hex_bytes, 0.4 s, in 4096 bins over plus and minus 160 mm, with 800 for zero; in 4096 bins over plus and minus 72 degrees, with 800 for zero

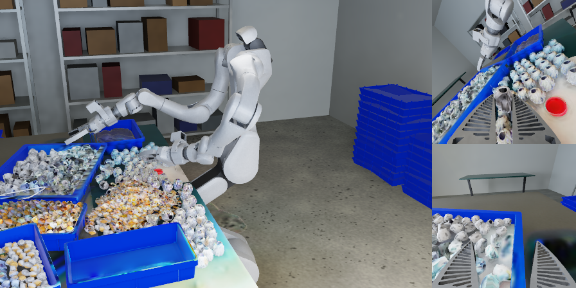R -682 698 1995, -87 46 -17, -17 3 98, 119. L -304 715 1797, -80 28 53, 58 61 54, 32. Base. Camera 816, 0 34 94, 100 0 0

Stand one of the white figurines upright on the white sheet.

80080080080080080001F866B8E5948AD81B468C3C800800800
